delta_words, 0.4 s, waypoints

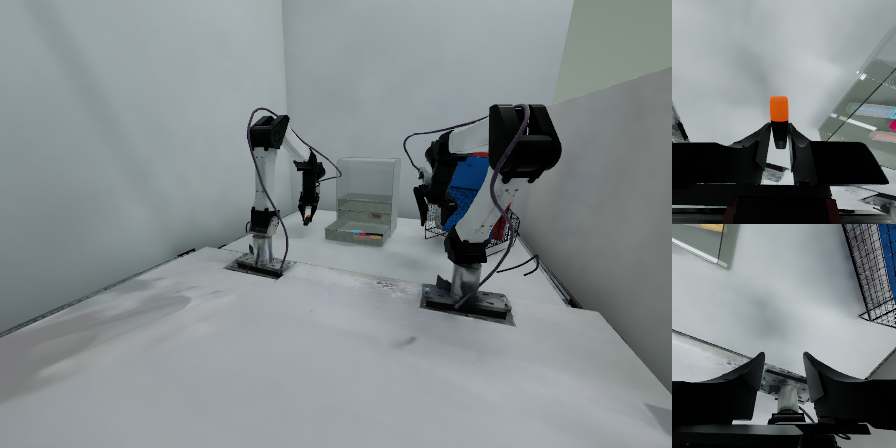R 309 246 839, -3 89 46, 100 0 6, 59. L -122 320 1137, -6 96 28, 100 8 -5, 24. Camera 399, 0 29 96, 100 0 0

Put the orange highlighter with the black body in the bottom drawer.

R right 0 open 1 L right 18 up 21 near 53 tipaway 4 cw 31 tipleft 1 close 24
